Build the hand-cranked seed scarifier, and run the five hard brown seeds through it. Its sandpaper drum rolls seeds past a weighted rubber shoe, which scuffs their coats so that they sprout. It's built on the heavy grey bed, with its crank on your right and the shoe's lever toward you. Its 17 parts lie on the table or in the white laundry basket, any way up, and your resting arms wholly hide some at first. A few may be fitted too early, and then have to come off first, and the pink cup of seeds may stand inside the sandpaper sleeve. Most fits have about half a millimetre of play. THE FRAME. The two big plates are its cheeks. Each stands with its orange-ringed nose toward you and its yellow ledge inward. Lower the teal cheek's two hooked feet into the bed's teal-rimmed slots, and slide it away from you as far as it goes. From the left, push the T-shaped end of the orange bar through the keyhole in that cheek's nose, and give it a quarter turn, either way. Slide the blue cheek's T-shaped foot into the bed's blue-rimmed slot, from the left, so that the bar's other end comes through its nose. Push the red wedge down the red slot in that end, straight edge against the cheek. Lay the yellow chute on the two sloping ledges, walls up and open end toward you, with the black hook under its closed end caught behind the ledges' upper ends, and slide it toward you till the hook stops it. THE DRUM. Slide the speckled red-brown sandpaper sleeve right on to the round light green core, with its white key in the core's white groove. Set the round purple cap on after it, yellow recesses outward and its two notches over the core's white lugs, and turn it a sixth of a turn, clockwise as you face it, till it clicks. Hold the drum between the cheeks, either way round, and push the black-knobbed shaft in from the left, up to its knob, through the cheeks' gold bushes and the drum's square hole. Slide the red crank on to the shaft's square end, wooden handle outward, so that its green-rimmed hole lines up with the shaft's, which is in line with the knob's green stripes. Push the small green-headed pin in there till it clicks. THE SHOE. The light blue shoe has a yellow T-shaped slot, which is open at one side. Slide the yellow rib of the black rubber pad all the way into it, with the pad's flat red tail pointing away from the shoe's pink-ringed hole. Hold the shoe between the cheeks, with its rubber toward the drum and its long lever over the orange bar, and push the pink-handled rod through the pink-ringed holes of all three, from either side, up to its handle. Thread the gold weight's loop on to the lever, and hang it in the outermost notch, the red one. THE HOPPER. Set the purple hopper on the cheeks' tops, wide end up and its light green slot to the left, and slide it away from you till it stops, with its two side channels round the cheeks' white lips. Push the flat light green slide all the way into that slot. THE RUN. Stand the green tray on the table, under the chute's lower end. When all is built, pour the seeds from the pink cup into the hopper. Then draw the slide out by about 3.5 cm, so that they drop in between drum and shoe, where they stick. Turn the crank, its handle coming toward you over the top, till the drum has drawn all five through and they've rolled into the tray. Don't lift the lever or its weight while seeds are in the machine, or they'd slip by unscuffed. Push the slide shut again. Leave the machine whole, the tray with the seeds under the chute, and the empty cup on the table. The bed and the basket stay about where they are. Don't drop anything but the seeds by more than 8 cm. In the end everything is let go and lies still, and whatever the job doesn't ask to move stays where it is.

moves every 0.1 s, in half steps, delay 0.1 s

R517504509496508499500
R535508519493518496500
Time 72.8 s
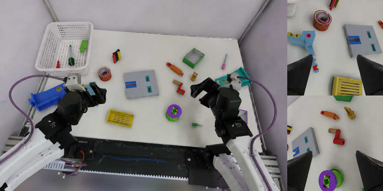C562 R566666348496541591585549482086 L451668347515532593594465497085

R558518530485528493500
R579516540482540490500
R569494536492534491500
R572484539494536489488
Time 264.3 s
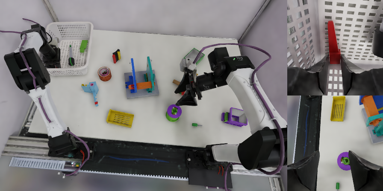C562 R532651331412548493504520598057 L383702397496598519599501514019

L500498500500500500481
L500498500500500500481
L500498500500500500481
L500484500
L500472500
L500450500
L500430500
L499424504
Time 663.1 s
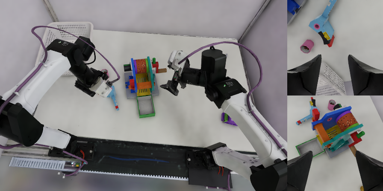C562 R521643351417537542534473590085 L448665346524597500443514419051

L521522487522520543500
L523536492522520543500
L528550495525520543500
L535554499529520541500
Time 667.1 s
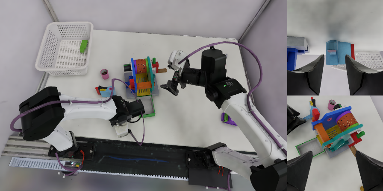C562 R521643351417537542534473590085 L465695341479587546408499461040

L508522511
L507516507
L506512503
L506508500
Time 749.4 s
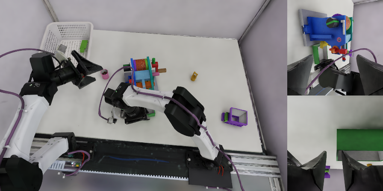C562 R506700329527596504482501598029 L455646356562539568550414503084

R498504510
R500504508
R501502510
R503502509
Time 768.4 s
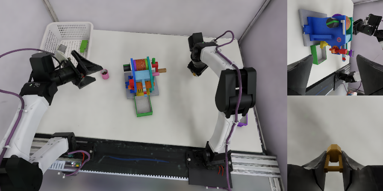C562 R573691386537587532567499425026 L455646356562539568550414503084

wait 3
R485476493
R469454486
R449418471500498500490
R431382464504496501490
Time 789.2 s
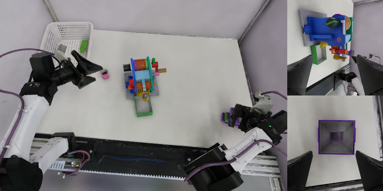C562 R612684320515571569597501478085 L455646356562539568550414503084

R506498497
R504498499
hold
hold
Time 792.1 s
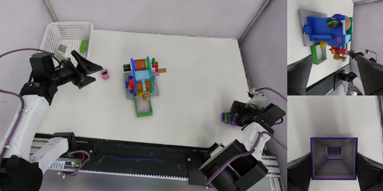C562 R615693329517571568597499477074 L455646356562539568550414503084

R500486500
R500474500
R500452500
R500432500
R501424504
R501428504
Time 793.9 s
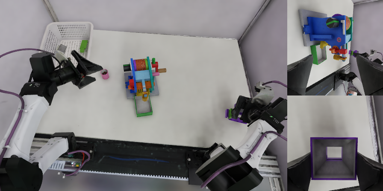C562 R615681329517572568597499476074 L455646356562539568550414503084

R479492515496496501490
R457480528491494503490
R439470538490492504490
R435464536490496504490
R436468529487502504490
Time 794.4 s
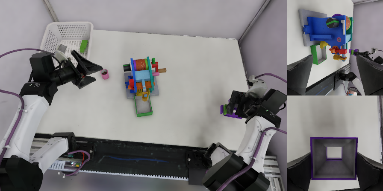C562 R605677335510573567599499486074 L455646356562539568550414503084

R457482514489508503490
R459482510489508503490
R456482507490510501490
R442472512489506500490
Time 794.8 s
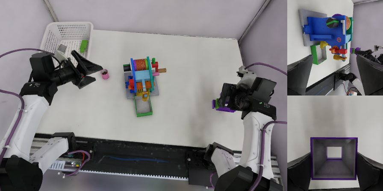C562 R596673338508576564599500488074 L455646356562539568550414503084

R453476512493504499490
R459476507493508499490
R459476504494510497490
R446468505496508496490
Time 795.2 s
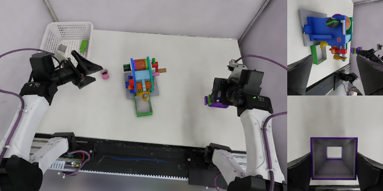C562 R585667341506577563600500491074 L455646356562539568550414503084

R458474505497506497490
R449462505500506497490
R436454506500506494490
R408434512503502494490
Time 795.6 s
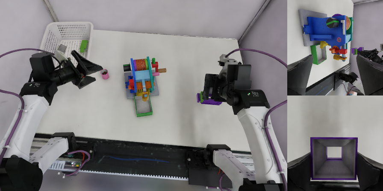C562 R573661342503577564600500496074 L455646356562539568550414503084

R397424517507500496490
R408428520507506496490
R415432525507508496490
R429446528504508496490
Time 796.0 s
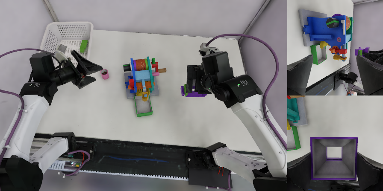C562 R552647345495574567600501506074 L455646356562539568550414503084

R439458532504508496490
R447466532503508494490
R473480524503508492490
R464482527503506492490
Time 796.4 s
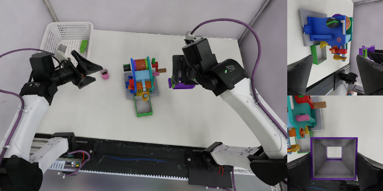C562 R540640350493573568600502509074 L455646356562539568550414503084

R459484529503504492490
R443478539504502493490
R457486534504502493490
R459494532503502494490
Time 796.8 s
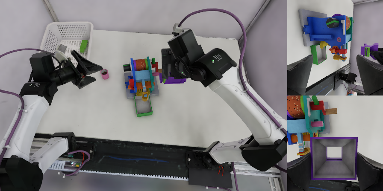C562 R531637353491573568599502511074 L455646356562539568550414503084

R456494532503502492490
R437490539504500493490
R450496532504502493490
R453506529501502493490
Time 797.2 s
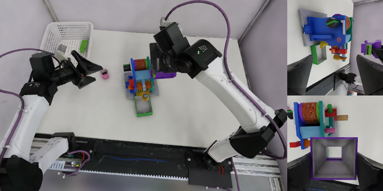C562 R519635358488573568599502515074 L455646356562539568550414503084

R453506529503502492490
R440500533504502493490
R435510531504500493490
R445518524503500492490
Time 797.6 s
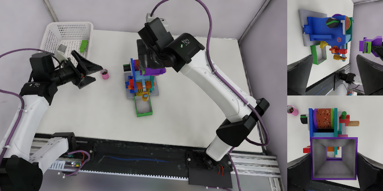C562 R508635361486573567598502518074 L455646356562539568550414503084

R462520521503502492490
R480512517504504493490
R493514515506506494490
R503518514506506494490
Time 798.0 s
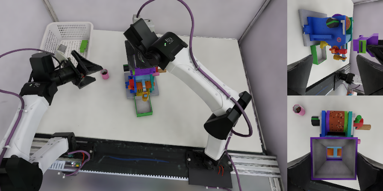C562 R501638362485574566598502521074 L455646356562539568550414503084

R503524514506506494490
R501528516506506494490
R503526514506506494490
R504520516509506497490
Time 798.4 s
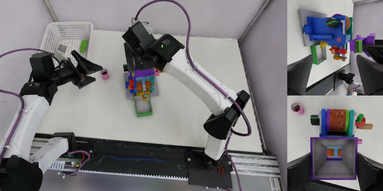C562 R500641362486574565598501521074 L455646356562539568550414503084

R506520514509506497490
R508518514509506497490
R510502513510506499490
R511492511510506499490
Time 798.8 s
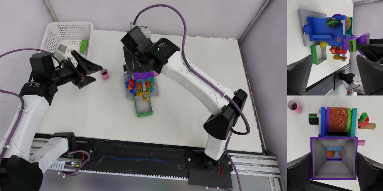C562 R500646363487575565598500521074 L455646356562539568550414503084

R511490511510506499490
R513492510510506499490
R513492510510506499490
R513492510510506499490
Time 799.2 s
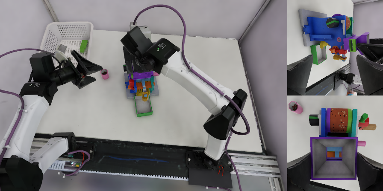C562 R500646363486574566598500520074 L455646356562539568550414503084

R513490507507506499490
R510490504506504500490
R506492503
R504494501
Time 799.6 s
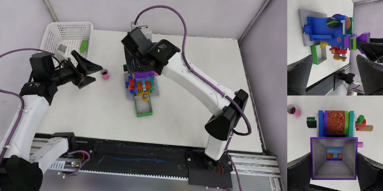C562 R501645364488572568598499518074 L455646356562539568550414503084

hold
hold
R500504500
R499504499
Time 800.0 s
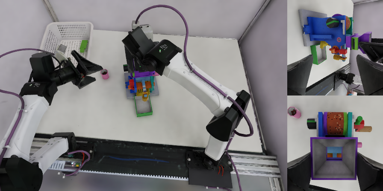C562 R501644364488572569598499518074 L455646356562539568550414503084

R499504499
R499504499
R500504500
R500504500
R499504499
R499504499
R499508499
R500512500
R500510500
hold
R496494501
R496494501
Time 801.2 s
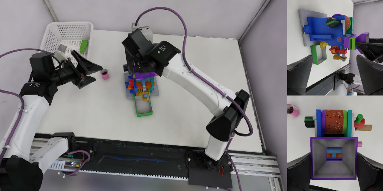C562 R502646364489573568598498518074 L455646356562539568550414503084

R497494500
R497494500
R497496500
R499496499
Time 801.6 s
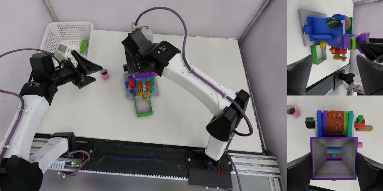C562 R501646364489572568598498518074 L455646356562539568550414503084

hold
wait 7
R500506500
R500510500500502500490
R501514501
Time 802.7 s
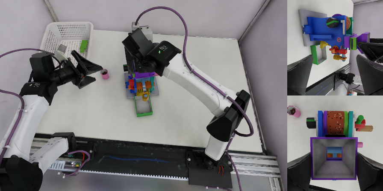C562 R501646364488572568598499518074 L455646356562539568550414503084

R500516500
R500518503
R500518503
R501512501
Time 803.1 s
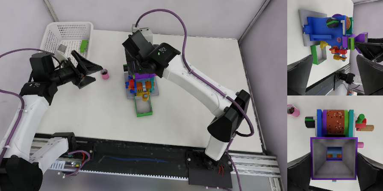C562 R501648364488572568598499518074 L455646356562539568550414503084

R501510501
R500506500
R501504501
R500504500
R501504501
R500504500
R501504501
R501504501
R501504501
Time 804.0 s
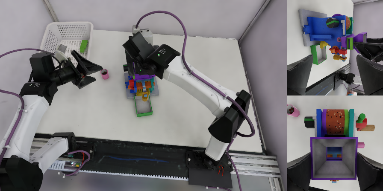C562 R501648364488572569598500518074 L455646356562539568550414503084

R500504500
R500504500
R500504500
R500504508
R498502516
R497502523
R493502530
R491502537
R491502540
R493502538
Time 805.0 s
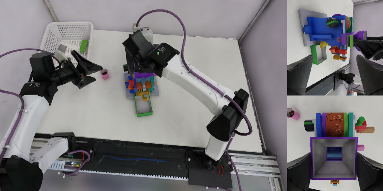C562 R501648366489572569599500516074 L455646356562539568550414503084

R493502538
R491502542
R491502540
R491502534
